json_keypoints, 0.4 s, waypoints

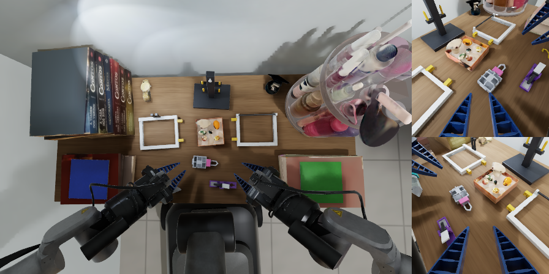R 253 -119 70, 46 60 -66, 77 -63 -3, 38. L 267 80 67, 48 -67 -57, -80 -59 2, 27. Camera 319 -39 700, 7 4 -100, -5 -100 -5
{"right": {"points": [197.4, -190.4, 148.4, 230.4, -100.4, 70.5, 275.5, -137.3, 68.9]}, "left": {"points": [209.4, 159.7, 135.8, 248.4, 65.8, 67.8, 285.9, 93.5, 67.1]}}

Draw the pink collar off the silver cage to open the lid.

{"right": {"points": [258.6, -148.1, 106.7, 248.3, -47.8, 36.0, 302.5, -57.4, 36.0]}, "left": {"points": [252.4, 117.5, 118.7, 273.4, 20.6, 50.2, 292.4, 26.7, 50.4]}}
